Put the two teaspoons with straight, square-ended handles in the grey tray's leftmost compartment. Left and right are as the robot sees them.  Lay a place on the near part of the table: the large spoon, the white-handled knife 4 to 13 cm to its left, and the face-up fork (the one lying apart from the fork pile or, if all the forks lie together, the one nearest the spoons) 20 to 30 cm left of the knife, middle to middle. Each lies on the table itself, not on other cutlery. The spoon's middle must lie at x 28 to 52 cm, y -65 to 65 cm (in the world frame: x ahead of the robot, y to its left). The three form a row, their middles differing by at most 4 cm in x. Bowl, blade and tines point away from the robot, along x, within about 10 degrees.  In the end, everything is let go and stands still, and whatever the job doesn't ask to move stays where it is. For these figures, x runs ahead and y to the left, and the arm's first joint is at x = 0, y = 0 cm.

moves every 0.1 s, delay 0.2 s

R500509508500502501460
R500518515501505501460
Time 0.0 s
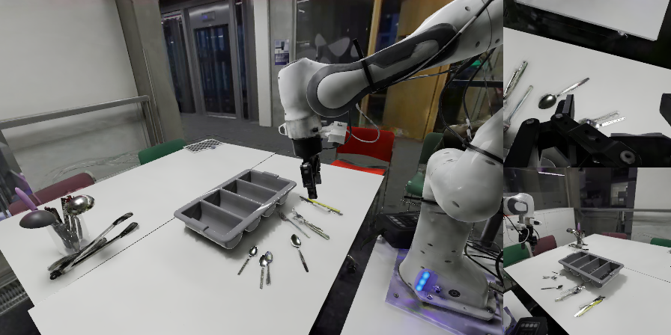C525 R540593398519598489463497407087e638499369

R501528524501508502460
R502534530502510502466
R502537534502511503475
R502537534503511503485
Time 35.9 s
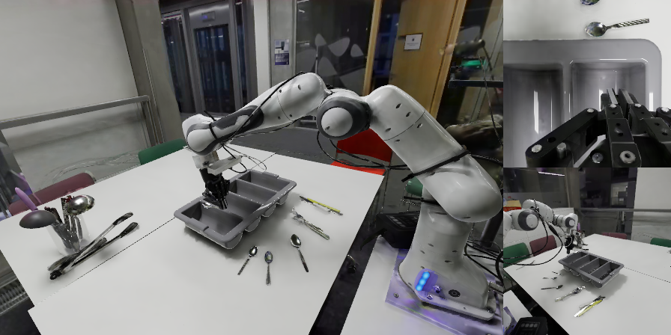C525 R466633444525595481438500422008e555540410

R496549505
R496534504
R496530504
R496525504
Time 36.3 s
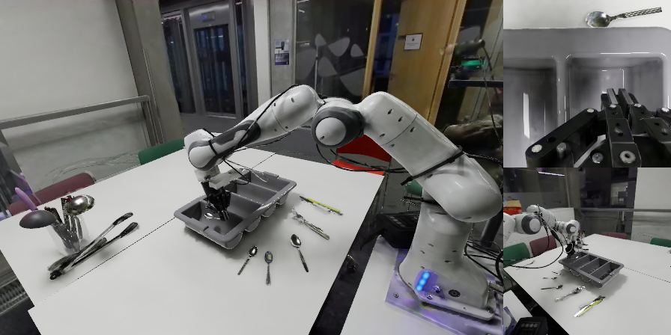C525 R466647444526595480438501422008e553545411

R496524504
R496518503
R496517503
R496516503
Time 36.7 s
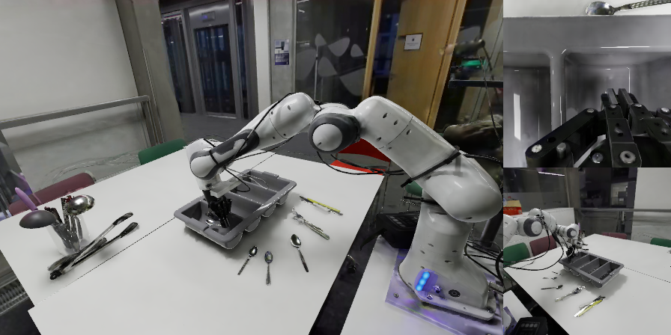C525 R466654444526595480438501422008e552549412

R496515503
R496514503
R496511503
R495510503
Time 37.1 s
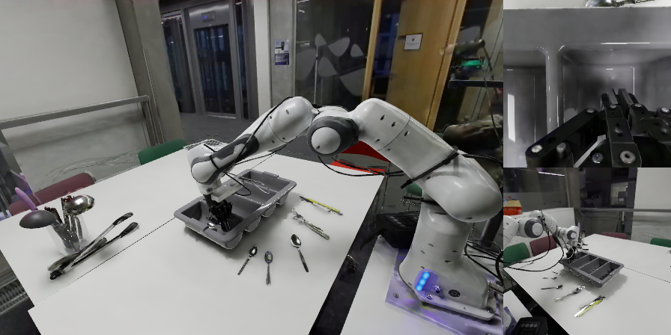C525 R466659444526595480438501422008e551551412

R495510503
R495511503
R495510503
R495508503
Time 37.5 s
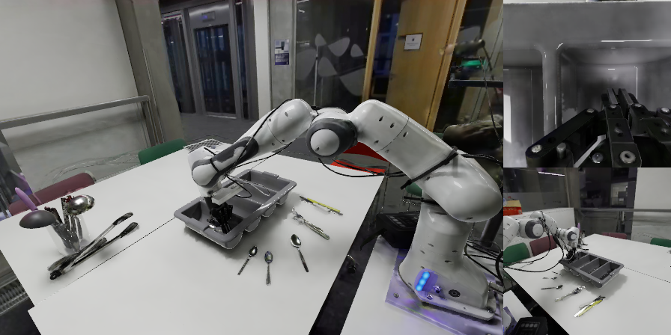C525 R466661444526595480438501422008e550552413

R494505503
R494503503
R494502503
R496502502
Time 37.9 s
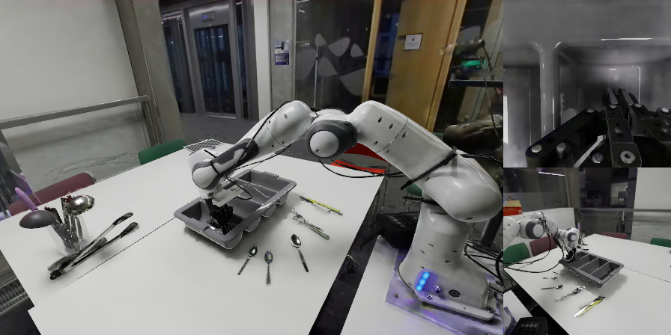C525 R466663445526595480438501422008e550553413

R498502501
hold
hold
hold
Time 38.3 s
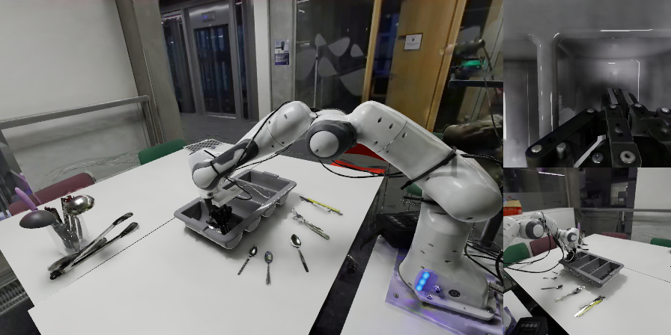C525 R465663445524595481438500422008e550553413

hold
hold
R501500500499500499514
R501500500499500499508
R501499500499500499507
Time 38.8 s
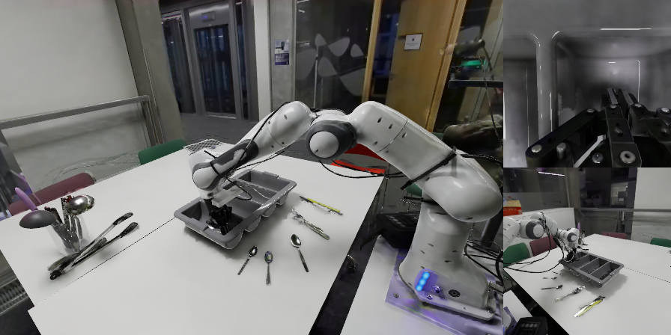C525 R465664445524595481438500422008e550553413

hold
hold
hold
hold
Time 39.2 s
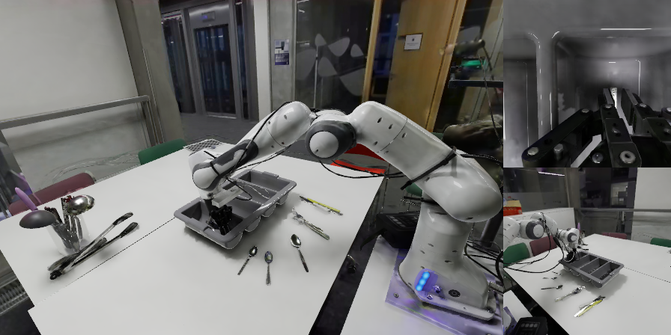C525 R465664445524595481438500421015e550553413

hold
hold
hold
hold
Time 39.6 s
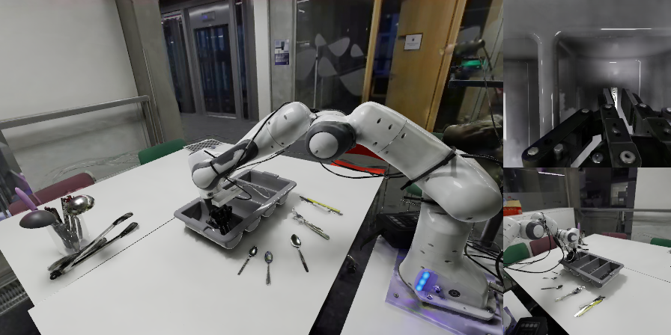C525 R465663445525595481438500421015e550554413

R500488499
R500476499
R500462499500500501525
R501452499500500501525
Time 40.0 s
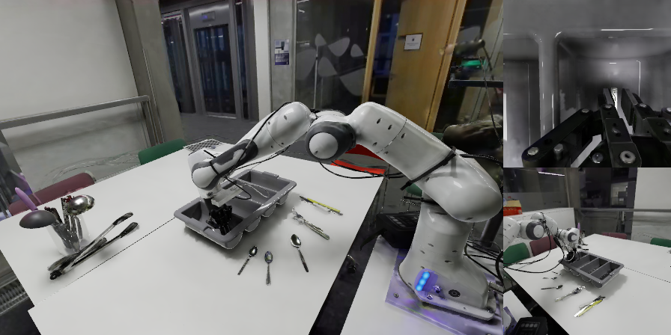C525 R465663445525595481438500421015e550553413

R503445498501504501521
R505444497501508501512
R508446493502516502500
R512450488503522503500
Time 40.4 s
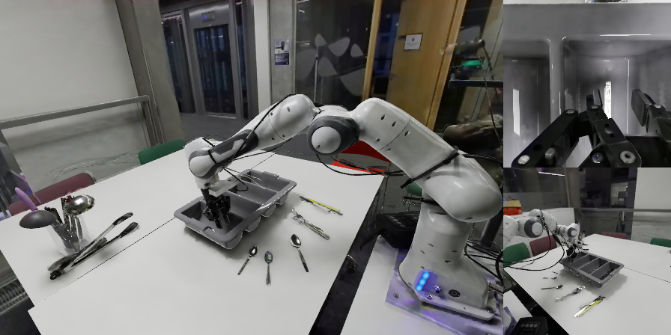C525 R463651446524595481438500422038e552549412

R522460477504526503500
R528469468505528503500
R533483460506529503500
R538493455506529503500
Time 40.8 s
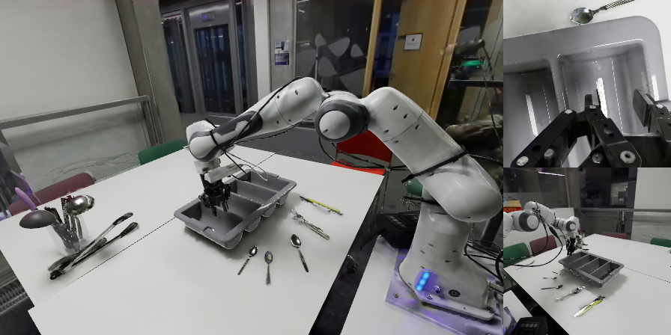C525 R463637444517596479424499435040e556539410

R541500453507529503500
R543503454507529503500
R544504455507529503500
R544503455507529503500
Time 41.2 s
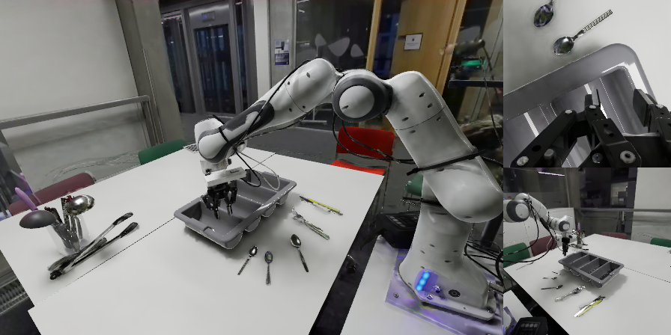C525 R467636433510598480409500458040e563525403

R544503456508529503500
R543503457508529503500
R541509459508529502500
R539515463508529502500
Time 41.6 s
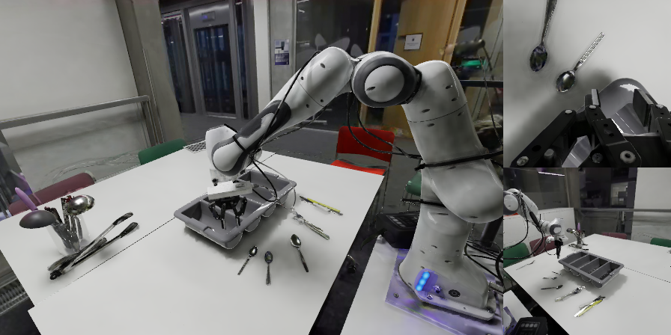C525 R474638421504599485401502484040e570516396

R534525472508529501500
R529531480508528501500
R523524489507520501500
R517523496507517501500
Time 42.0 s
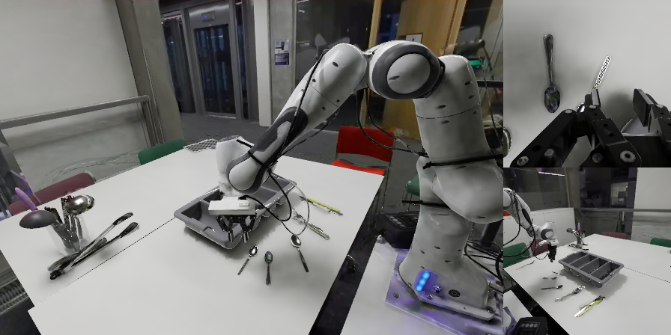C525 R481645410501599490401502513040e574512390

R512522500507516501500
R509523501506515501500
R508521500506512501500
R507519499505510501500
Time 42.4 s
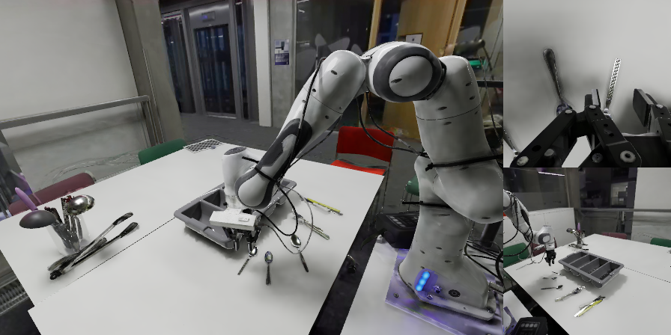C525 R484652408500600493405502531040e573513388

R506515499505509501500
R506512499505508501500
R506511499504507501500
R505510499504506501500
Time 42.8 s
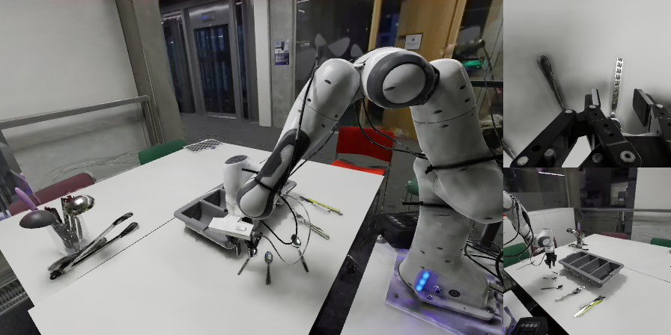C525 R485657409501600496409502541040e570515387

R505510499504506501500
R504509499504505501500
R504506499504504501500
R503503499503502502500
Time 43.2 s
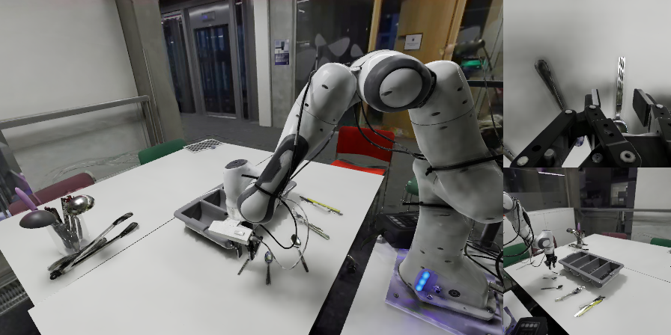C525 R485660409501600497412503547040e568517386

R502501499503501502500
R502500500503501502500
R503500499503501502500
R504500499
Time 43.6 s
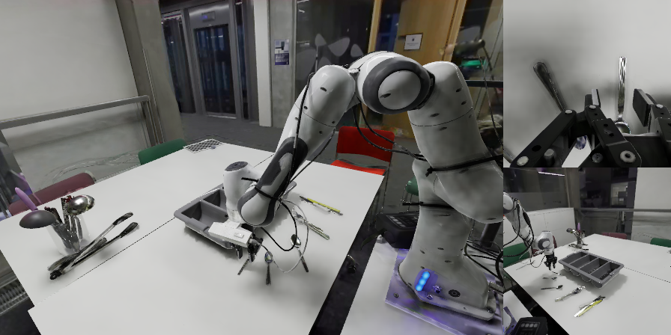C525 R485661409501600498413502548040e567517386

R505500498
R505500499
R504498500
R503497500
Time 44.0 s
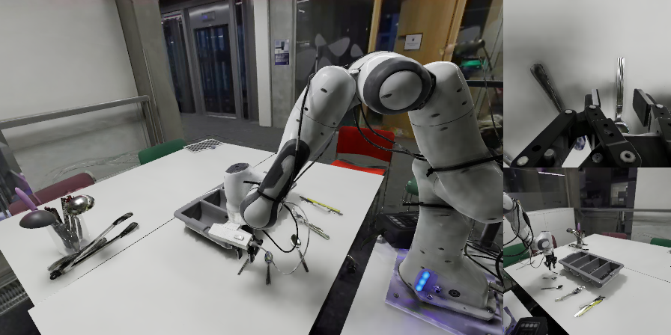C525 R485662408500600500413500549040e567517385

R502496500
R501496499
R501496499
R501497499
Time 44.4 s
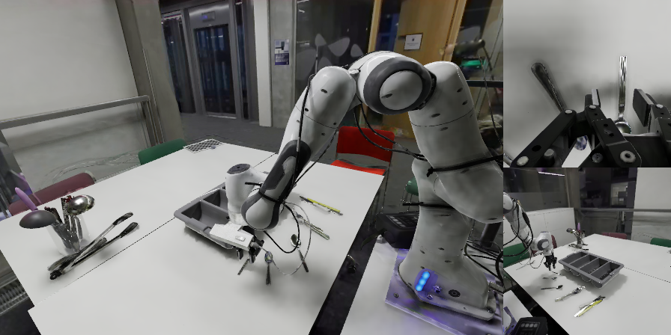C525 R486662409500600501413500549040e567517385

R501498499
hold
hold
hold
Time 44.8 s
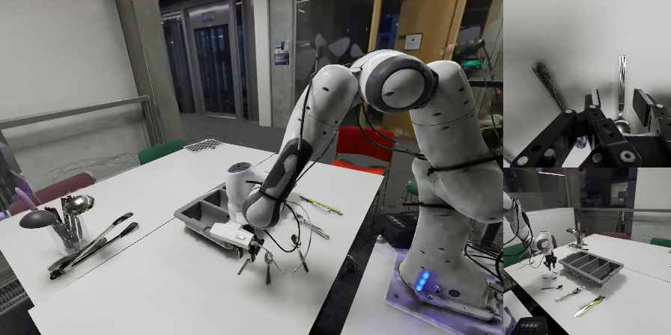C525 R486661409500600501413499549040e568516385

hold
R500510499500499499510
R499518498500498499510
R498519498500498499507
R496524499500497500500
R494525499500497501500
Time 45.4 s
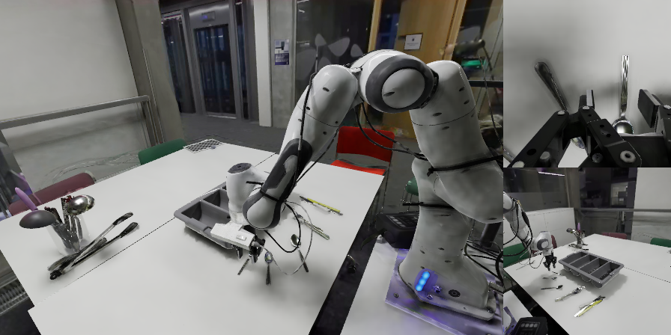C525 R487662408500600500413500549050e568517385

R493525500500497501500
R493521500
R492518501
R491517501
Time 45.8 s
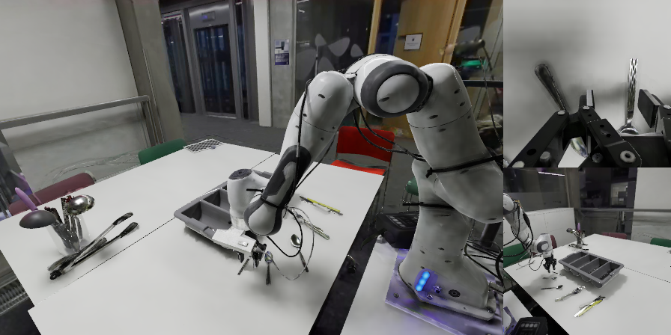C525 R488667408501600501412500548050e566519385

R490517501
R490516501
R490517501
R489518501
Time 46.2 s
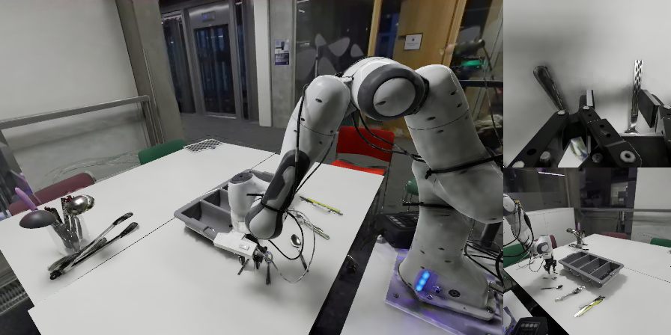C525 R488669408501600502412500547050e564520385

R489516501
R489513501
R489511501
R489510501
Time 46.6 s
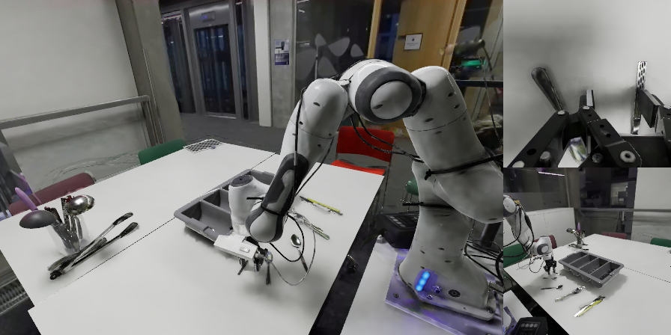C525 R488671408501600502412500547050e563521385

R489509501
R489509501
R491509501
R493507501
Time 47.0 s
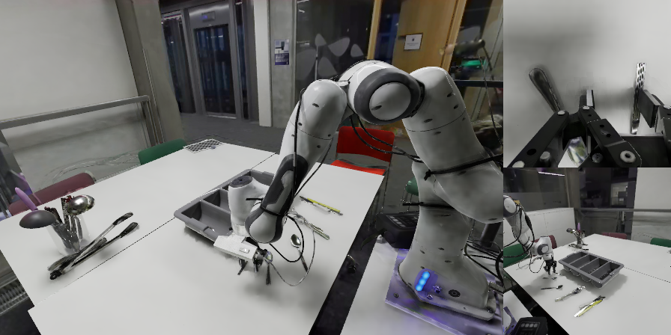C525 R487672408501600502412500547050e562522385

R496505500
R498501500
hold
R502499499
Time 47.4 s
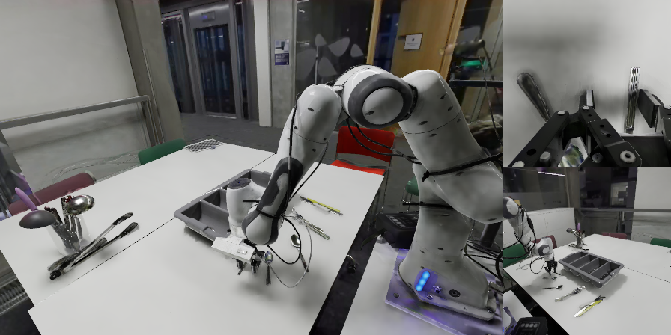C525 R485674408500600501411500546050e561524386

R502499499
R502499499
R502499499
R502499499
R502499499
R502499499
R502499499
R502499499
R502499499
R502499499
R502499499
R502499499
R502499499
R502499499
R502499499
R502498499
R502498499
R501498500
R500497500500500500492
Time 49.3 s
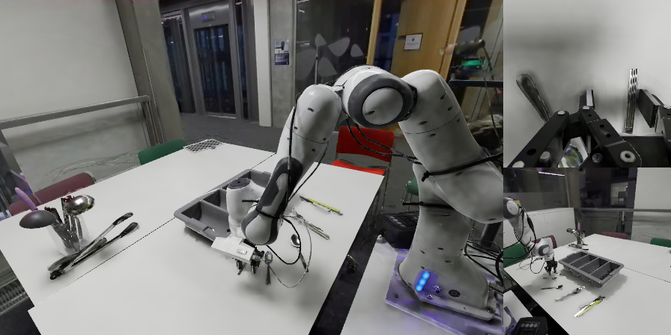C525 R485674408500600501411500546050e561524386

R500497501500500500492
R500497501500500500486
R500498501500500500492
R499498501500500500494
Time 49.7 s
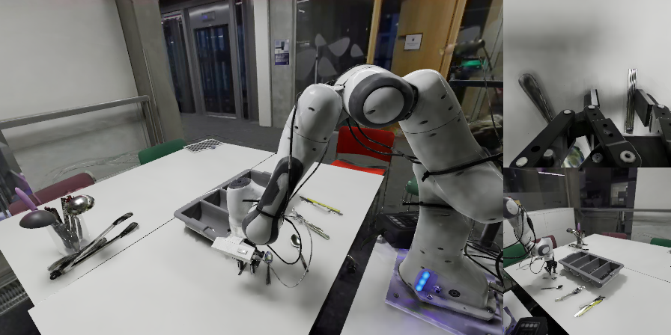C525 R486674408500600500411500546040e561524386

hold
hold
hold
hold
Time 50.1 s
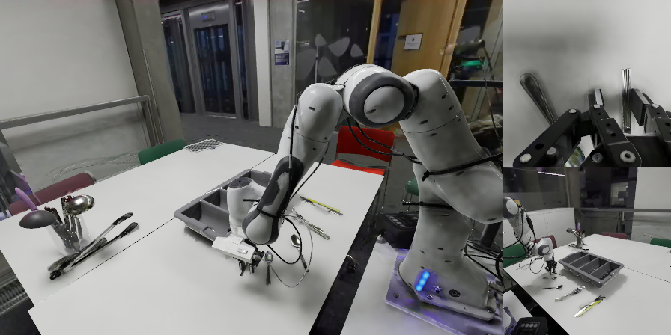C525 R486673408500600500411500546033e561523386

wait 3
R500500501500500499466
R500500501500500499466
R500500501500500499469
R500500501500500500479
R499500501500500500489
